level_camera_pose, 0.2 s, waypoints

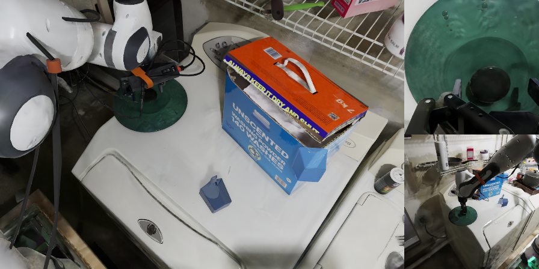R -174 764 628, -3 100 -1, -90 -3 -44, 88. Camera 801, 0 85 53, 100 0 0
R456691407497600499410497456088

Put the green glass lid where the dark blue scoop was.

R457693408500600499410499456088
